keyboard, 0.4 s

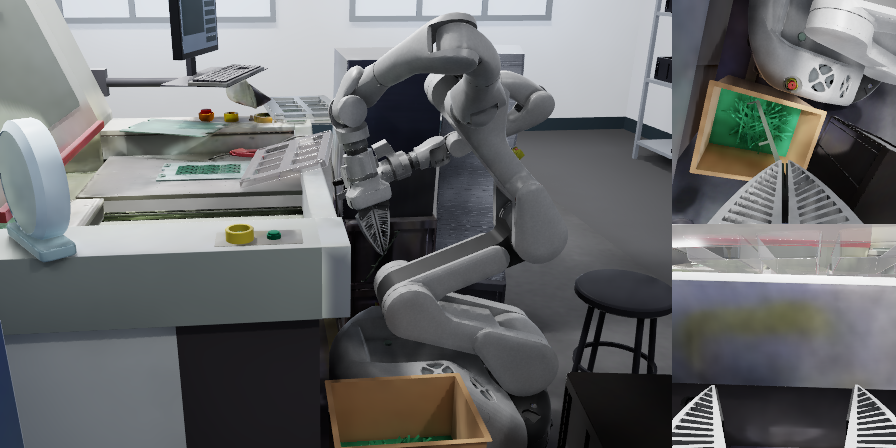R 7 633 2056, -93 35 -10, -12 -3 99, 119. L 107 608 1499, 25 96 -8, 90 -20 38, 2. Camera 599, 0 34 94, 100 0 0

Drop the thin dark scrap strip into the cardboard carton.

L> d11 f31 s36 k4 q2 l3 x2
